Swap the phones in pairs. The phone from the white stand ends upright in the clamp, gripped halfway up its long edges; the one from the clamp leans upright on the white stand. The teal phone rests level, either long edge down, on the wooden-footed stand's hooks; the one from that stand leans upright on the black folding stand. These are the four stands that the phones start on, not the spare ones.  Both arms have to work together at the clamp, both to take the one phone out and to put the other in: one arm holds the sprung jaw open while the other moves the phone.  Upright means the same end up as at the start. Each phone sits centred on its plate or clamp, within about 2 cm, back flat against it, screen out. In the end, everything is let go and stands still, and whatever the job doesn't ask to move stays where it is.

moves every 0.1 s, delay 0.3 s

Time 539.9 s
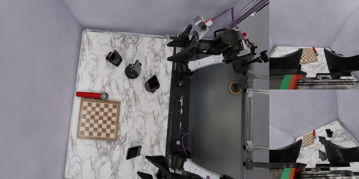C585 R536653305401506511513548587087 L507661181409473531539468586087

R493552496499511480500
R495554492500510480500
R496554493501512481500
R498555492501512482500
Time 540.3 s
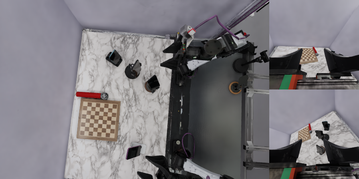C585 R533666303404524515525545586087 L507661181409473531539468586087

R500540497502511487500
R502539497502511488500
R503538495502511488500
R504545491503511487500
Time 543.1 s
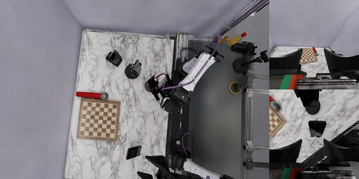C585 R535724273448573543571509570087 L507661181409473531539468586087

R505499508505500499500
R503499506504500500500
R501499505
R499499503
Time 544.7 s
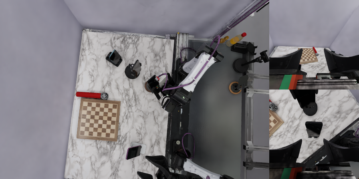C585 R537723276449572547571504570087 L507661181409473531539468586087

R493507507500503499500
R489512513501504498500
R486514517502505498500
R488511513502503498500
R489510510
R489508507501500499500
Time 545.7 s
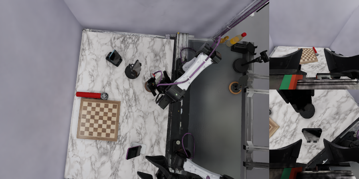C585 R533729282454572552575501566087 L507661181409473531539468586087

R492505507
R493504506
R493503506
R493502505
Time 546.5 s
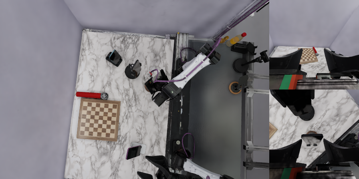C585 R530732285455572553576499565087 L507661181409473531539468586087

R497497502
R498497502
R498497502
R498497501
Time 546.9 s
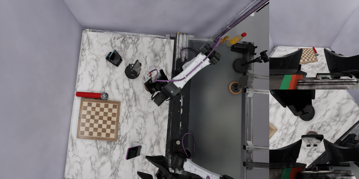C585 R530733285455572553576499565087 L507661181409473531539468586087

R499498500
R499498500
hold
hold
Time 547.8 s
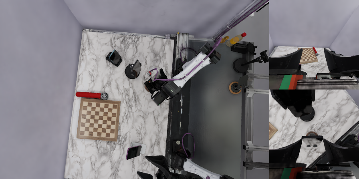C585 R529732286455572553576500565087 L507661181409473531539468586087

R500500500500500500460
R500500500500500500460
R500500500500500500460
hold
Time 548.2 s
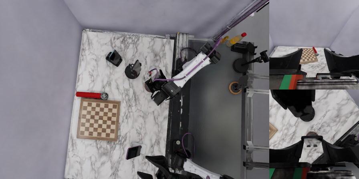C585 R529732286455572553576500565071 L507661181409473531539468586087

hold
R499495501
R498490502
R500476501499499500490
R502462500498498500490
R507457507495496495490
R513460517492495489490
R519471530490493481490
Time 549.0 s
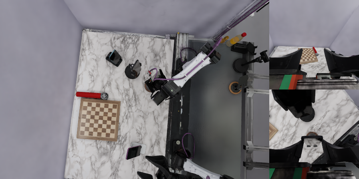C585 R529730286454572552576500565071 L507661181409473531539468586087

R523480534489489476490
R524488532488483473490
R523492528487479473490
R520498525486475474490
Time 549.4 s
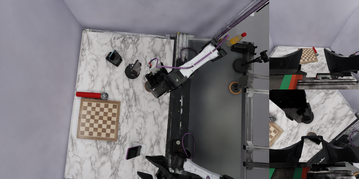C585 R530718293458577547576502565071 L507661181409473531539468586087

R516500524485473476490
R512505525485472477490
R508508525484472479490
R502508514486476485490
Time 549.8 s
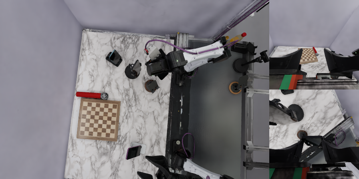C585 R536716308475589537570490571071 L507661181409473531539468586087

R498512514486477486490
R496514517485479488490
R494514518485482490490
R493518523486484490490
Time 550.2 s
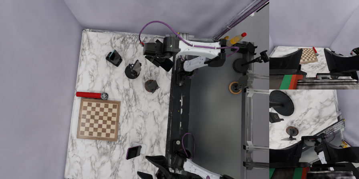C585 R540719320491597524553484583071 L507661181409473531539468586087

R489520523486483493490
R487522526486483493490
R487516518488487497490
R486518517489488497490
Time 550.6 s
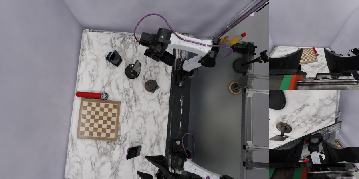C585 R541724328502599515543486589071 L507661181409473531539468586087

R486521518489488498490
R486526524488488496490
R489523519490491497490
R486524518491491498490
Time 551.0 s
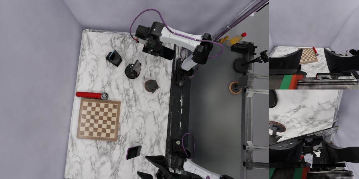C585 R540730337510599508533490594071 L507661181409473531539468586087

R486525517492490498490
R485531522491490497490
R487527517492493497490
R488527515494493498490
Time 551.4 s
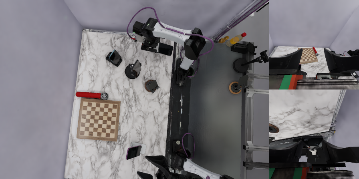C585 R538739346517599502523494597071 L507661181409473531539468586087

R488523511496494499490
R488523511496494499490
R490523511496495498490
R491519509496496499490
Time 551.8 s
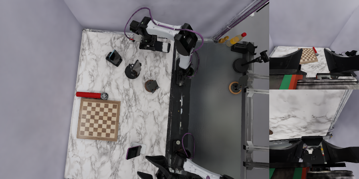C585 R536747351521598499518497598071 L507661181409473531539468586087

R493515505497498500490
R494512501497499501490
R495512499
R497513498497499500490
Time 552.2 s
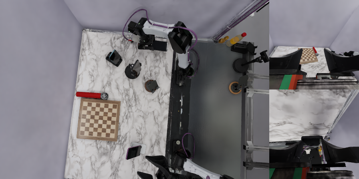C585 R535754355524597499513498599071 L507661181409473531539468586087

R499514496496500499490
R501515495496500498490
R502515494495500498490
R503512493495500498490
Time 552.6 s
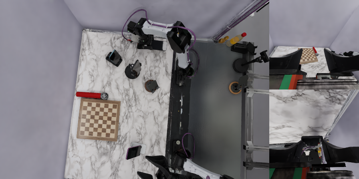C585 R533756356522598501512497599071 L507661181409473531539468586087

R503509493495500498490
R503507493495500498490
R503506493495500498490
R503506492495500498490
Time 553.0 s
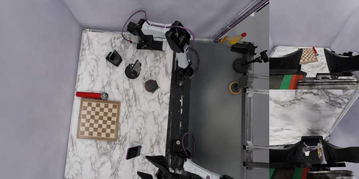C585 R532759357522598501512496599071 L507661181409473531539468586087

R503506492495500498490
R503505492495500498490
R503503493496500499490
R502501494497500499490
R501500495
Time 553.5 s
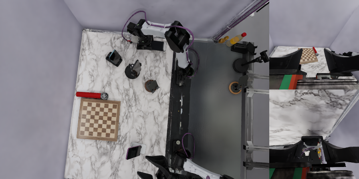C585 R533760357523597500512497599071 L507661181409473531539468586087

R501499497
R501499497
R500499498
hold
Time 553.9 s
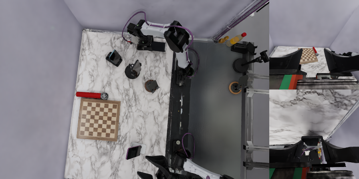C585 R533761356523597498512499599071 L507661181409473531539468586087

hold
hold
hold
hold
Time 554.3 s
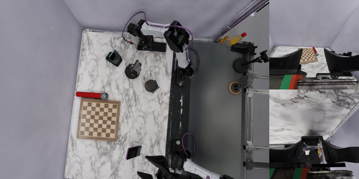C585 R533760355524597497512500599071 L507661181409473531539468586087

R499504501 L497503515498503502460
R499509502 L495507529496506505460
R499509502 L494507530496506505471
R499511502 L492510532496504506500
R498511502 L492506530496502507500
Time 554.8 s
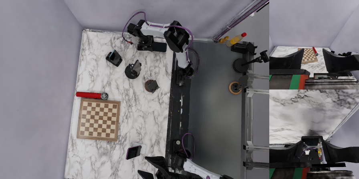C585 R534761355525597497512500599071 L508661183410473534541468585062

R498512502 L494505537497503509500
R497511502 L494507539496502509500
R497510502 L494508537497500509500
R497508502 L496506536498500509500
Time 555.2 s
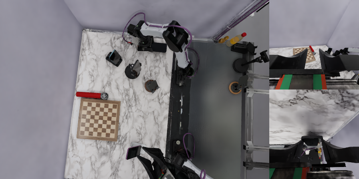C585 R534763355525597496512501599071 L506666197415473545551473582047

R497507503 L498505534499499509500
R498505502 L499507534499499508500
R498505502 L502505533499499508500
R498504502 L503507534499499507500
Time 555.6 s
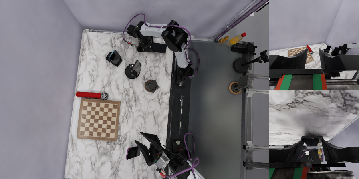C585 R534765355525597496512501599071 L503674212418474551556480580047

R498503502 L504509534499498506500
R498503502 L504511533499498506500
R499502502501500501517 L505511533500498506500
R499501501500500501517 L506510532500498506500
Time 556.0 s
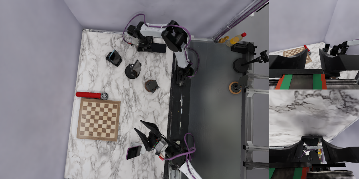C585 R534765355525597496512501599071 L504678224420473554559484579047

R500500501500500501516 L507509532500498505500
L509507532501498505500
L509504532501498505500
L508500533502498506500
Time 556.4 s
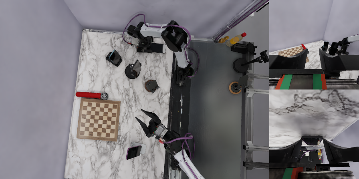C585 R533766355524597497512500599086 L506688239422475557560490579047

R498495501 L508499533503498506500
R498491501 L509500533503497506500
R498487501 L509503533503497505500
R498477500 L510503534502497505500
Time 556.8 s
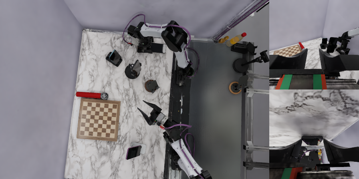C585 R534766355524597497512500599086 L509697250422477559561495579047

R497467500501501502500 L509504534502498505500
R495458500502502503500 L508504534502498504500
R493449495505504505500 L508506535502498504500
R493445490506506506500 L508507536502497504500
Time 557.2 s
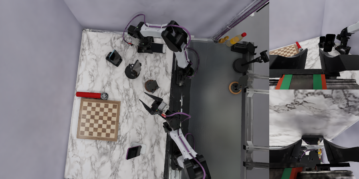C585 R534764354526597496512501599086 L512704262423478559561499579047

R494444485507509507500 L508508537501497504500
R494445480507510508500 L506507538501497504500
R494446477508510508500 L504505538500497504500
R496447476508511509500 L503505539500498504500
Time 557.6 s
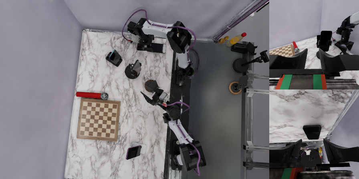C585 R533752354521598500515497599086 L514711274422477559560502580047

R496460482506509507500 L503500527501498503500
R498461481507510508500 L501500524500499503500
R499461480507510508500 L498499523500498503500
R498456475509511510500 L494498530500498503500
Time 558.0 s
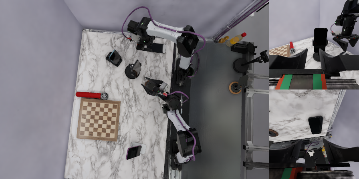C585 R531738348513599505522492597086 L515716286422476558559504581047

R498462481508509509500 L496500523
R498461481509509511500 L495503516
R500462480509510512500 L493502510
R500461477510510513500 L490500511
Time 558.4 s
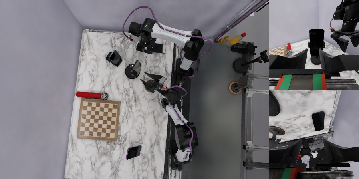C585 R531729341506599510529488595086 L513716293422474556558504582047

R499457473511510517500 L492500509
R498456472511511519500 L496501506
R497465479509510517500 L497500503
R495467479509511519500 L497497503
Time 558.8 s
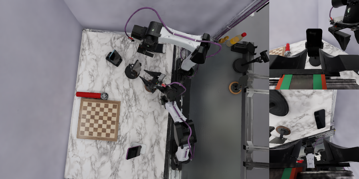C585 R531721335499599516535485593086 L512717296422474557558504582047

R493469479510511521500 L497497502
R487469475511510525500 L497497503
R483470474511510528500 L497497502
R477475477509510530500 L499498502
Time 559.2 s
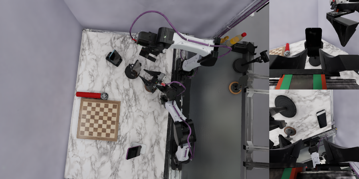C585 R531712326485596524542484589086 L512717296422475557558505582047

R471479479508510530500
R464482479507510531500 L501501502
R459482477507509533500
R466484486505509527500
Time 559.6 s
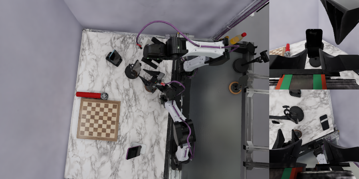C585 R529705316466588533546485587086 L511717297421474556557505582047

R467484487503509526500
R468483488502509525500
R470485486502507525500
R473485486502506522500
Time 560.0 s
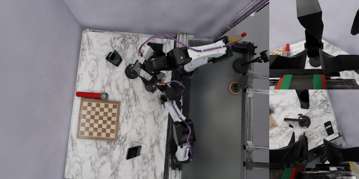C585 R522704308450578538550490586086 L511717297422475557558506582047

R476485490501506521500
R479484492500506519500
R482486492500505517500
R483486492500505516500
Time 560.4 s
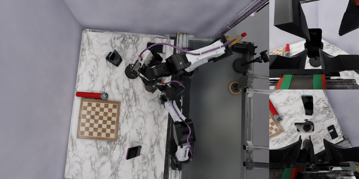C585 R516703303440568542553495585086 L511717297422474557558506582047

R484486493500505515500
R485487493500505514500
R486488493499504513500
R487489495499504512500
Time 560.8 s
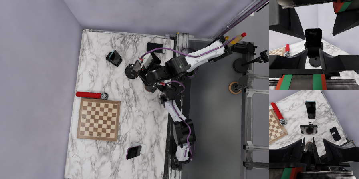C585 R513703301435563543554498584086 L511717297422474557558506582047

R489490497499504510500
R490490499499504509500
R491490499499503508500
R492491499499503508500
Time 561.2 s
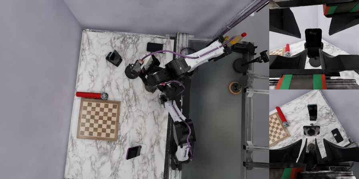C585 R512702299432559544555500584086 L511717297422474557558506582047

R493491499499503507500
R494492499500502506500
R496494499500502504500
R497496500500501503500
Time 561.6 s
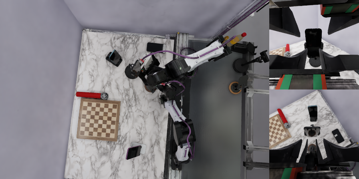C585 R511702299431557544556502583086 L511717297422474557558506582047

R499498500
hold
hold
hold
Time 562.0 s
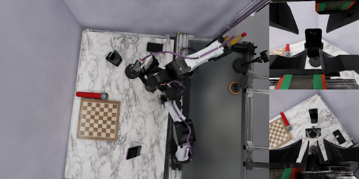C585 R509700299430554546557505582086 L511717297422474557558506582047

hold
R496506504499499498500 L497501502
R491511507499499498500 L495502504500500499500
R487516511498498497500 L492503506499499498500
R485518510498497496500 L491506507498499497500
R484517507498495496500 L490509506497499497500
R484514502498495497500 L491511505497499497500
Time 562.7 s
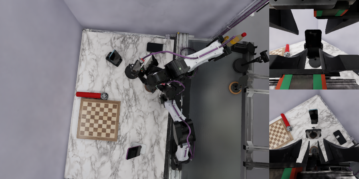C585 R508701300430554546558505581086 L511716298422474557558506582047

R486514501498495497500 L492512504497499497500
R487513500499495497500 L493511503498500497500
R489511500499496497500 L494509503499500497500
R490510500499496498500 L493508502
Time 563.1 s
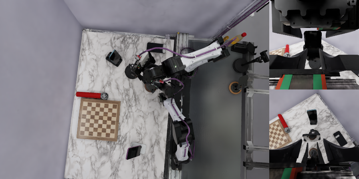C585 R504705304431555546558505581086 L509716300421475556557507582047

R490511501499496498500 L493507503
R492510501499497498500 L495507502
R494508499499497498500 L495507502
R495506498499497498500 L496506503
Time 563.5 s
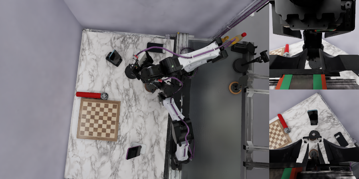C585 R502706305430556545557505582086 L508717301421476556556506582047

R496506498499497498500 L496505503
R497506498499497497500 L497506502
R497506498499497497500 L498506501
R498506498499497497500 L498506501
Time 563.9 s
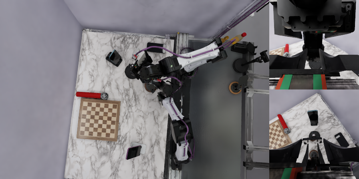C585 R501707305430555545557506582086 L506717301420476556556506583047

R499503499 L499506501
L498506501
L499504501
L499504501
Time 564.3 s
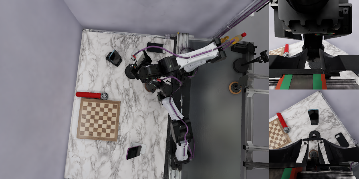C585 R501709305431558543556505583086 L506718301421477556556506582047

L499504500
L499503500
L499502500
L499502500
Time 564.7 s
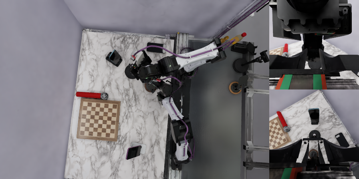C585 R501709305430558542555505584086 L506718302421477556557505582047

hold
hold
hold
hold
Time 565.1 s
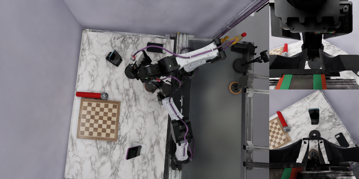C585 R501709305430558542555505584086 L506719302421478557557505582047

hold
hold
L499499500
hold
L498499500
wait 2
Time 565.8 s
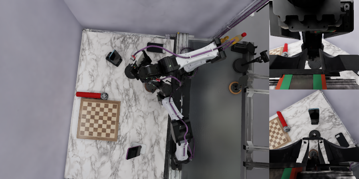C585 R501709305430558542555505584086 L506719302421478557557506582047

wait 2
R500499501501500501460
R500499500501500501460
R500499500501500501460
R500500500500500500460
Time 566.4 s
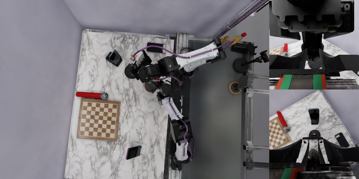C585 R501709305430558542555505584076 L506719302421478557557506582047

R500500500500500501460
R500500500500500501460
L500500500500499500518
L500500500500499500518
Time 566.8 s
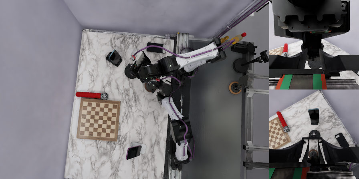C585 R501709305430558542555505583071 L506719302421478557557506582047

L500500500500499500513
hold
hold
hold
